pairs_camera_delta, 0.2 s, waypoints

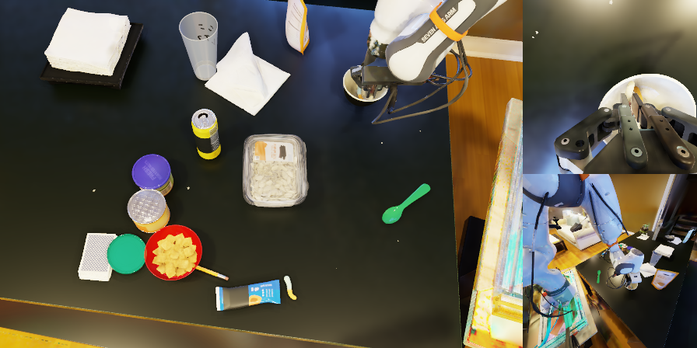R 281 -210 1195, 1 47 88, -100 -1 1, 11. Camera 1011, 1 -46 -89

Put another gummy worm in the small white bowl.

position x=-15 y=-9 z=+13 rotation rx=+0.8 ry=-1.5 rz=-1.5 grip=-11
